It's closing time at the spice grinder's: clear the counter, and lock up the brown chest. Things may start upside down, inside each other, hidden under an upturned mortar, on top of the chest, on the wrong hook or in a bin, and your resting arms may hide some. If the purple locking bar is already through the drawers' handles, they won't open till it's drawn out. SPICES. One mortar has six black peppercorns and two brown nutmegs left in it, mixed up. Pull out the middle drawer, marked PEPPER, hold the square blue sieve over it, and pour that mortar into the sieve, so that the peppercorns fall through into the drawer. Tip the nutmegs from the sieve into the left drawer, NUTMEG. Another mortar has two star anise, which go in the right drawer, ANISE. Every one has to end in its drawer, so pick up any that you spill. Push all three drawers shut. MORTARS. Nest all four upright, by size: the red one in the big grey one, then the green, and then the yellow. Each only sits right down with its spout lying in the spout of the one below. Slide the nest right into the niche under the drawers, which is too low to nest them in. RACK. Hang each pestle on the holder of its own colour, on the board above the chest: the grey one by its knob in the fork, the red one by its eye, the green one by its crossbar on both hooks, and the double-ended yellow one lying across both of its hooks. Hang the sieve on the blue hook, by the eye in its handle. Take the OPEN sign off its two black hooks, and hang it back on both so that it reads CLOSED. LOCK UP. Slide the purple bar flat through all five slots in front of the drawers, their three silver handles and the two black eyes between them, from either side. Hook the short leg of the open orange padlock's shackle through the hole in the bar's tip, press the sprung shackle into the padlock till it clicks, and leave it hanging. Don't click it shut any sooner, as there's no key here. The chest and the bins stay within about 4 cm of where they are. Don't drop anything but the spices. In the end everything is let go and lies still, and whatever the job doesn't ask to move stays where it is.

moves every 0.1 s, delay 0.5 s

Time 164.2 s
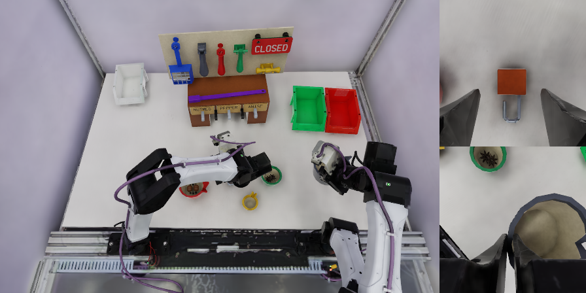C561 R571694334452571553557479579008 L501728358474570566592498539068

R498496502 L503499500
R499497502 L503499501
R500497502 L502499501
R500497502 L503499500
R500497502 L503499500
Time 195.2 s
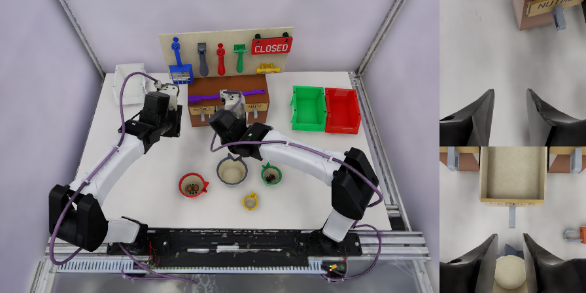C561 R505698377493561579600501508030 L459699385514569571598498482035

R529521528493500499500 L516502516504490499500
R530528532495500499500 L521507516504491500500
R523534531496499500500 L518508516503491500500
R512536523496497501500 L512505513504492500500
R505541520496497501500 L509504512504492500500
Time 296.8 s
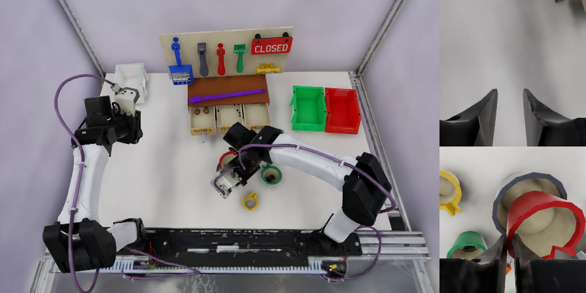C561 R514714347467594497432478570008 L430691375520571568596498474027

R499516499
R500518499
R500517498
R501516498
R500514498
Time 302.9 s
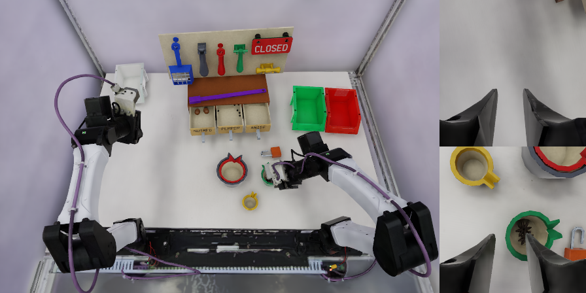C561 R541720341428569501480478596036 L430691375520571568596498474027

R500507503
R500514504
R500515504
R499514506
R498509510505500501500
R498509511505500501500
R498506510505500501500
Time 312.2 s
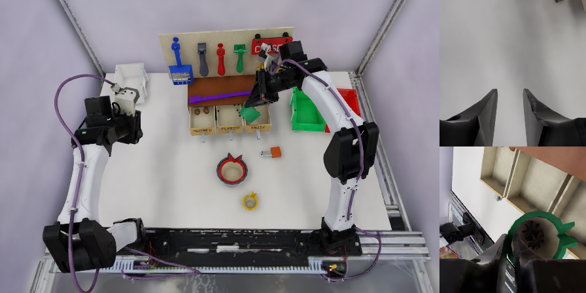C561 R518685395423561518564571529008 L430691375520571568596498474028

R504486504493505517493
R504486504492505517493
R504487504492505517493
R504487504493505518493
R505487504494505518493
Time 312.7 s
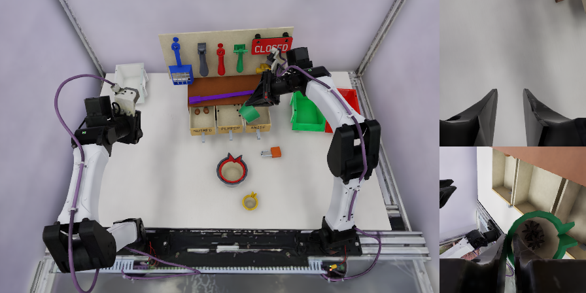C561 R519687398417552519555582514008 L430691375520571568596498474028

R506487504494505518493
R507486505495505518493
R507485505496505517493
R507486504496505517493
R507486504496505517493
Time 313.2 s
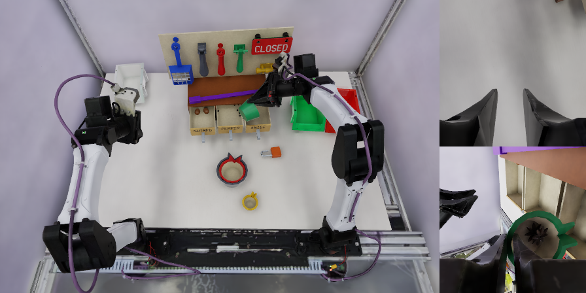C561 R520686400411540524541591500008 L430691375520571568596498474028

R508486504496505517493
R510487504496504518493
R511488504496504519493
R511489505497503520493
R511493505496503519493
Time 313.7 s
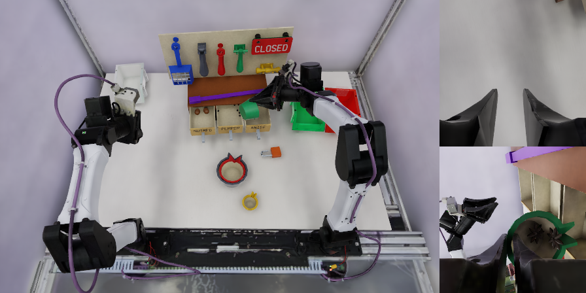C561 R523687402408527530524596488008 L430691375520571568596498474028

R509497506497502515493
R509505507495503515493
R510510508493504515493
R510511508493504513493
R509511508494503509493
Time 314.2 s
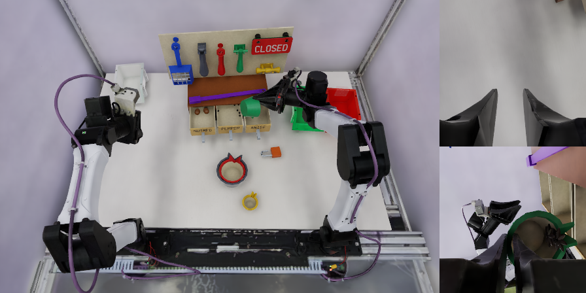C561 R525684402407510536504598481008 L430691375520571568596498474028

R508507508496503505493
R506507507498503503493
R505510508497503502493
R505512508496503501493
R505513508496503501493
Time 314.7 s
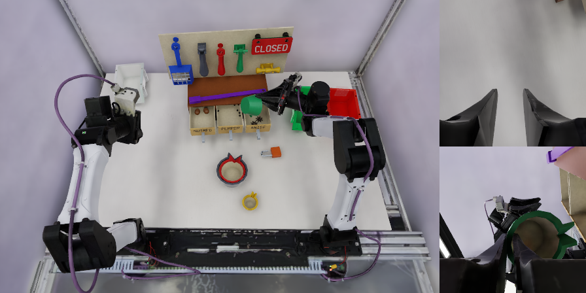C561 R527683402407496537487597478008 L430691375520571568596498474028

R504511507496503500493
R502507505498502500493
R500502503
hold
hold
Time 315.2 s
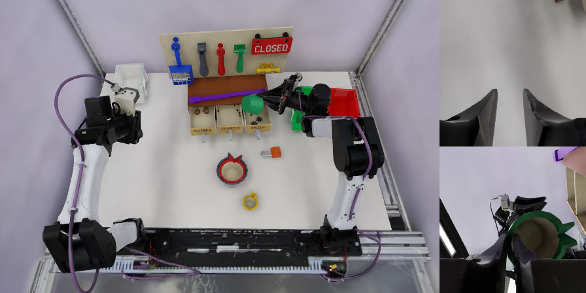C561 R528682403407493537484596478008 L430691375520571568596498474028

hold
hold
hold
R498495499501499497493
R497491499502498493493
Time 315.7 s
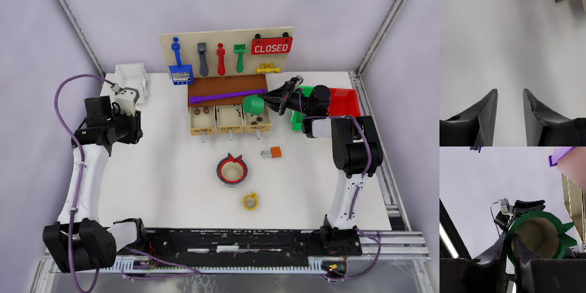C561 R529684404408494539483596476008 L430691375520571568596498474028

R495483498504497489493
R494471496508496486493
R492460492516494484493
R492458489521493483493
R491468485523491481493
R489478481522490480493
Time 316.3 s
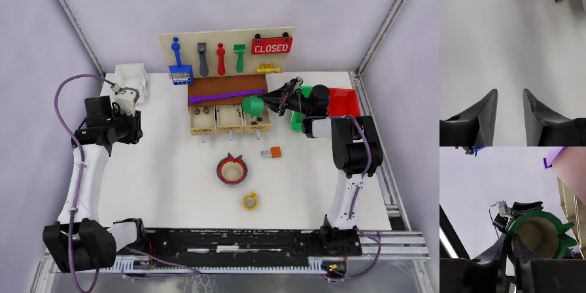C561 R529687405408498539486595472008 L430691375520571568596498474028

R486485475521489480493
R484485470522488480493
R484483466523488481493
R484481465524488481493
R485482463525488481493
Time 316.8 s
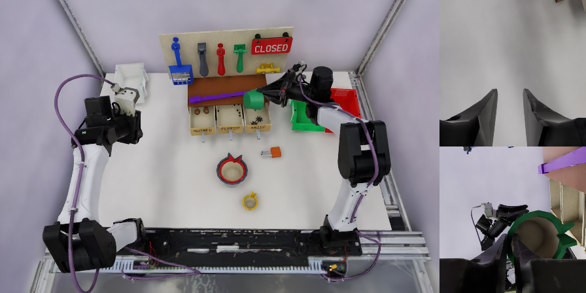C561 R528680406408510538505599486008 L430691375520571568596498474028

R485483462525487481493
R485486460525487482493
R485488460525486482493
R485490459525486482493
R485493458524486482493
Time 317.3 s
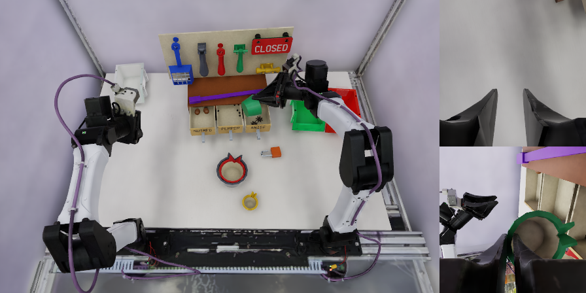C561 R524682399409526533529596506008 L430691375520571568596498474028

R485497456523487483493
R486501456523487483493
R487507455521487483493
R487509457521487482493
R488511459521487482493
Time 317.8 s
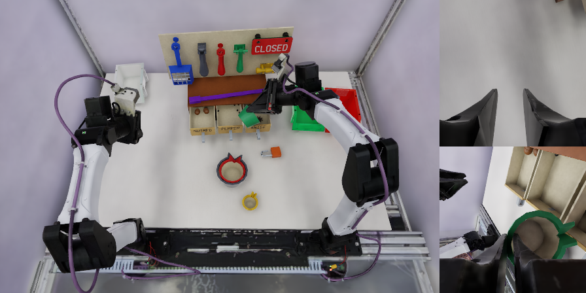C561 R518683388413540529548582532008 L430691375520571568596498474028

R488512460522487483493
R489512463522487483493
R490513465522487484493
R489512468522487484493
R490513470523487484493
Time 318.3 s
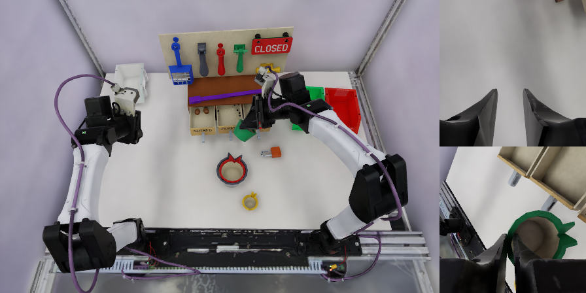C561 R512687373420552528558560555008 L430691375520571568596498474028

R490513473523487485493
R490513476524487486493
R490510482523488488493
R489506487523489489493
R489501493522490492493
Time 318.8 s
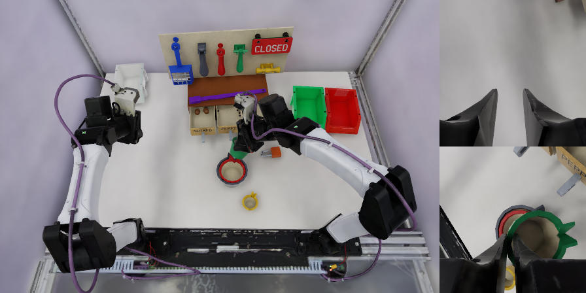C561 R508696359429564529559533574008 L430691375520571568596498474028

R490500496520491494493
R491500498518491495493
R491500499516492496493
R490500499515492496493
R490501499514492497493
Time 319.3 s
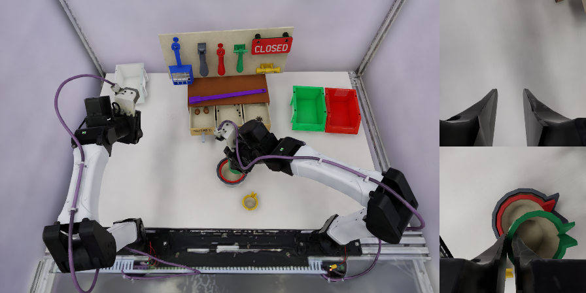C561 R505706349439572532551505586008 L430691375520571568596498474028

R491500500511493498493
R493502501508495499493
R493503501506496500493
R493505500505496501493
R493506499504496501493
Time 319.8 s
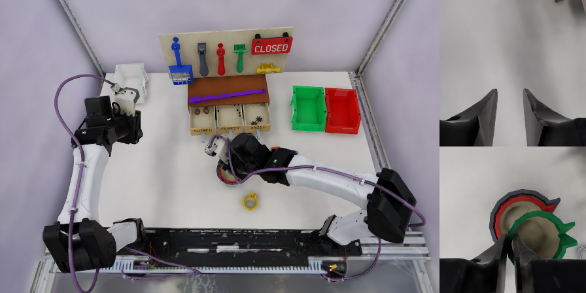C561 R503709347442572538543487589008 L430691375520571568596498474028

R493505499504496502493
R492501500504496502493
R492498500504496502493
R492495500504496502493
R492495499504496502493
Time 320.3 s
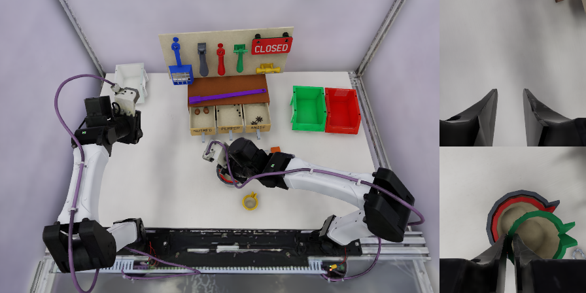C561 R503712347444572540541482589008 L430691375520571568596498474028

R492495499503496502493
R493495499503497502493
R493496499503497502493
R495497499502498501493
R498498500
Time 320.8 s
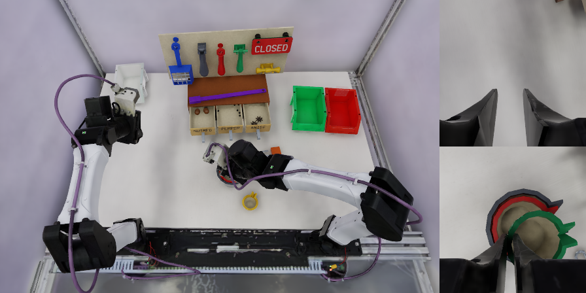C561 R503714347444572541541481589008 L430691375520571568596498474028

hold
hold
hold
R500506500
R500511500
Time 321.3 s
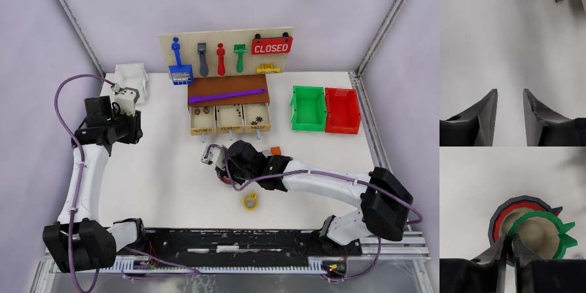C561 R501713347442570541538480590008 L430691375520571568596498474028

R500515500
R500516500
R499510501
R497507501
R497506501
R498505501
R499508500
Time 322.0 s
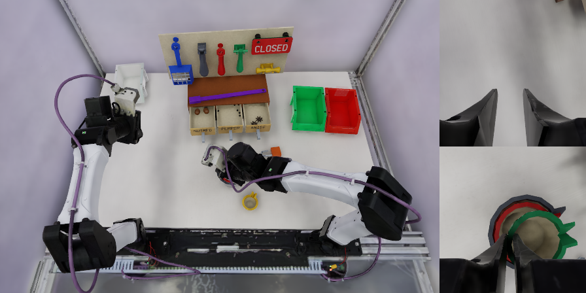C561 R501715347442570541538479590008 L430691375520571568596498474028

R499508500
R499507500
R499505500
R499502500
hold
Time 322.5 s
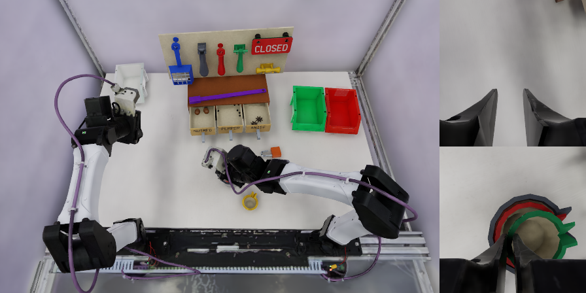C561 R501719347442570541538479590008 L430691375520571568596498474028

hold
hold
hold
R500501499501500500520
R500501499501500500520
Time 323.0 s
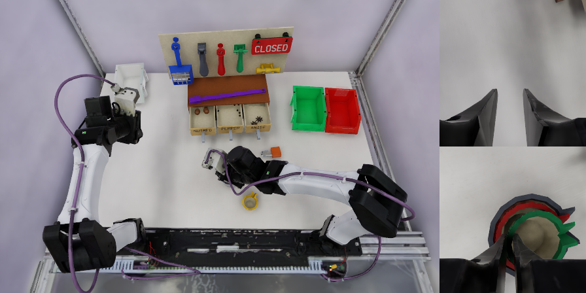C561 R501720347442570541538479590008 L430691375520571568596498474028

R500495498500500500518
R502492496
R503482493
R502471491
R503465489497493497500
R505463488495487496500
R513474483493481494500
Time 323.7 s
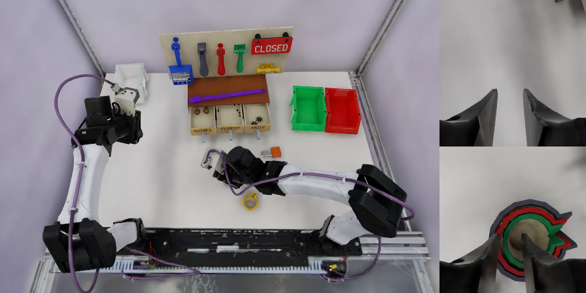C561 R500719347441568542539478590027 L430691375520571568596498474028

R521486477491477491500
R529495472490475490540
R531497468490473490540
R531498465490472491540
R531499464491472492518
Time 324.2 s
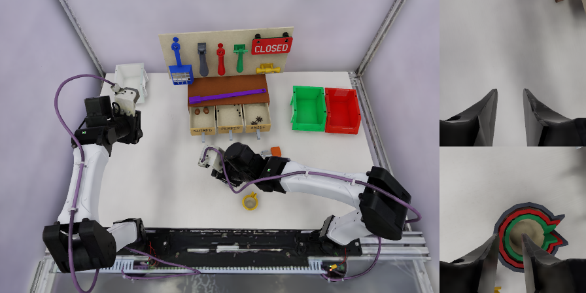C561 R499711345439569539532477592027 L430691375520571568596498474028

R531502464491472492513
R532506464490472492500
R531510466490474491500
R529512468490476491500
R525512472490478492500
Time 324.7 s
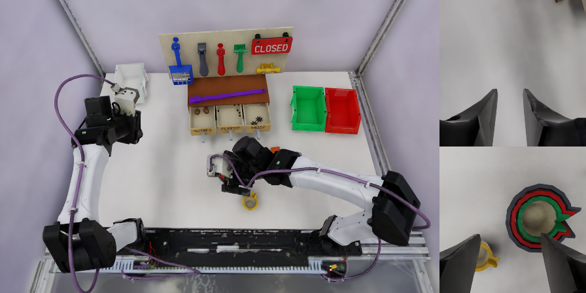C561 R507711338440578517504482598075 L430691375520571568596498474028

R523512475490481492500
R520512479490483492500
R517512481489485492500
R514510483490486493500
R512506486490488494500
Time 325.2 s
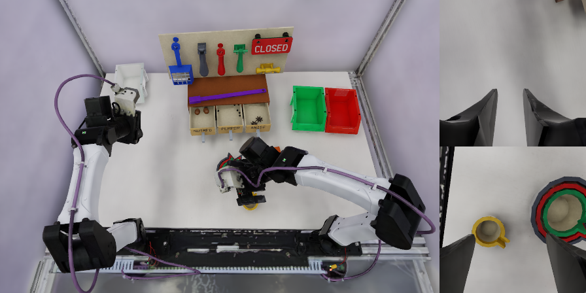C561 R515713332444583497474486596083 L430691375520571568596498474028

R509503488491491496500
R507501490492494498500
R506502490492497499500
R506503490492499499500
R506505490492500499500
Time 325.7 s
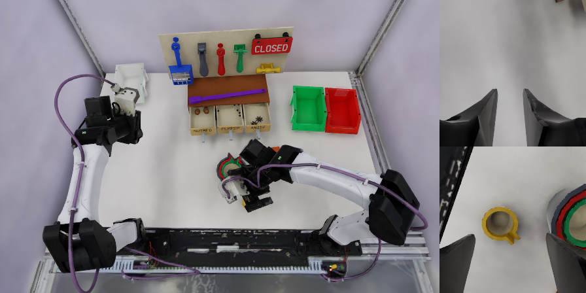C561 R519718329453587485456492589083 L430691375520571568596498474028

R506505490492500498500
R507505489491500498500
R509505488491500498500
R509504488491500498500
R509503488491500498500
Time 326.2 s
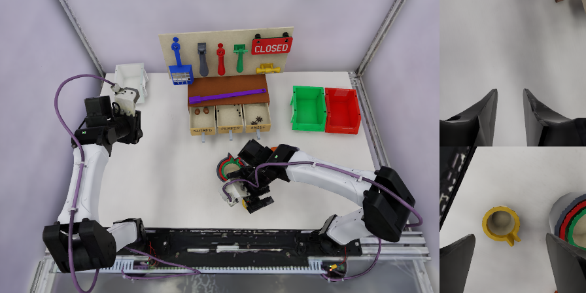C561 R519719329455588482450493586083 L430691375520571568596498474028

R509503488491500498500
R509504488492500497500
R508504489493500497500
R507503491495500497500
R505502495497500498500
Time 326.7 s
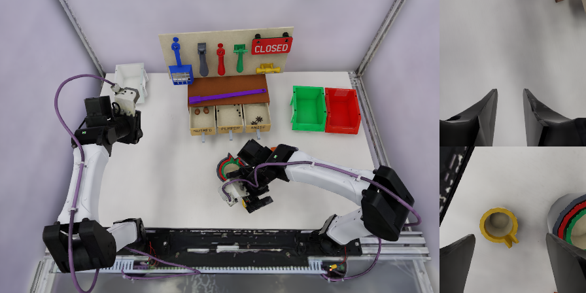C561 R518720329455587482450492586083 L430691375520571568596498474028

R503500498
hold
hold
hold
hold
